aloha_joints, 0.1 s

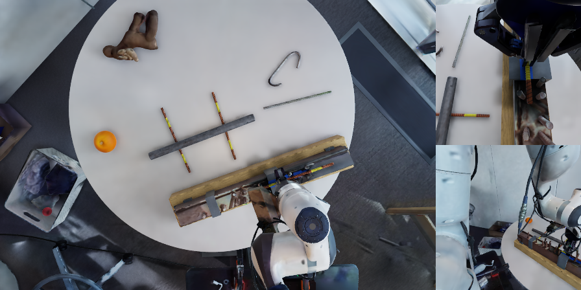R joints -8 16 13 -134 -8 150 80, 518 48 149, 0 0 -100, -94 -35 0, 8. Camera 757 231 1100, -13 1 -99, 1 -100 -1
[-0.146, 0.286, 0.224, -2.333, -0.142, 2.612, 1.398, 0.09]

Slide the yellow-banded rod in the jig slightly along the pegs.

[-0.150, 0.289, 0.228, -2.326, -0.136, 2.607, 1.384, 0.01]
